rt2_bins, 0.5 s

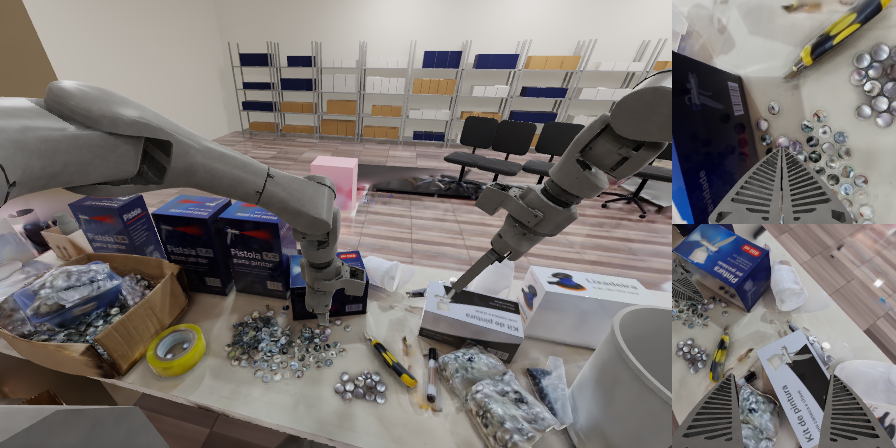R 246 -292 223, 26 22 -94, 64 -77 0, 119. L 255 48 51, 16 -1 -99, -98 8 -16, 0. Base. Camera -229 25 635, 86 -1 -51, 0 -100 1

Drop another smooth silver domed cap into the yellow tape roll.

0 128 128 128 128 128 128 2 133 123 105 128 128 128 255 128 128 128
